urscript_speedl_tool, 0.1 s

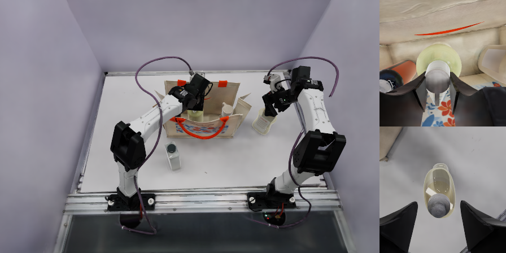R 368 782 540, -34 85 40, 77 1 64, 64. L 22 777 559, 14 75 65, 99 -5 -16, 28. Camera 963, 0 87 50, 100 0 0

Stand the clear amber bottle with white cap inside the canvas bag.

speedl(in_tool([0.000, 0.000, 0.000, 0.00, 0.00, 0.00]), a=5) # right
rq_move(64) # right
speedl(in_tool([-0.019, 0.002, 0.025, 0.00, -0.02, -0.01]), a=5) # left
rq_move(255) # left
